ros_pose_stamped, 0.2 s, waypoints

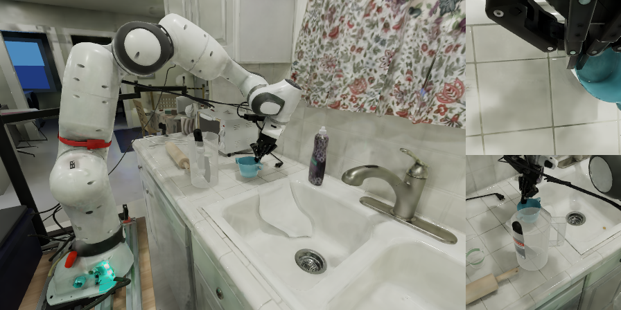R 599 99 292, -12 37 -92, -99 -6 10, 5. Camera 123 -612 658, 41 83 -38, 89 -45 0
pose: {position: {x: 0.5992, y: 0.0988, z: 0.2916}, orientation: {x: -0.706, y: 0.680, z: 0.174, w: 0.094}}
gripper: {position: 0.0049}

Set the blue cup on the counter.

pose: {position: {x: 0.6077, y: 0.1464, z: 0.2951}, orientation: {x: -0.650, y: 0.730, z: 0.178, w: 0.117}}
gripper: {position: 0.0000}
